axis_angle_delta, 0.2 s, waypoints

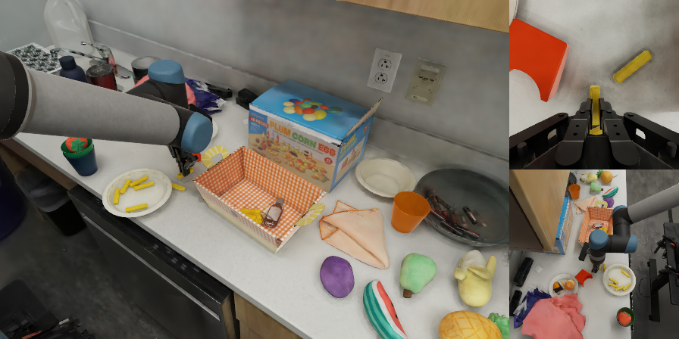R 559 156 37, 0 0 -100, -22 -97 0, 8. Camera 105 -404 672, 60 43 -68, 58 -82 0

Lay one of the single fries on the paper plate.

position: -1.7 0.8 3.3; rotation: 0.00 0.00 -1.00 4.2; gripper: 0.0
